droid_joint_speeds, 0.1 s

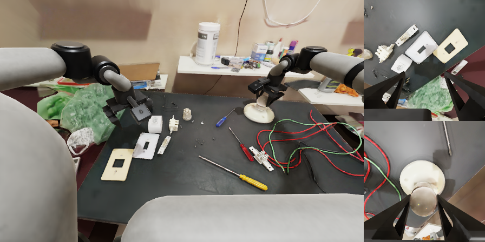R joints -61 40 -48 -56 -20 -19 -81, 595 -321 78, -1 1 -100, 93 36 -1, 57. L joints -65 76 -63 -119 -12 -17 -77, 417 219 134, -1 0 -100, -64 77 1, 89. Torso joints 480. Base. Camera 66 60 487, 70 -1 -71, -1 -100 0

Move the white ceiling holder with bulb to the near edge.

[-0.26, 0.27, -0.14, -0.39, 0.29, -0.09, -0.14, 0.44, 0.00, 0.00, 0.00, 0.00, 0.00, 0.00, 0.00, 0.01, 0.000, 0.000, 0.000, 0.00]
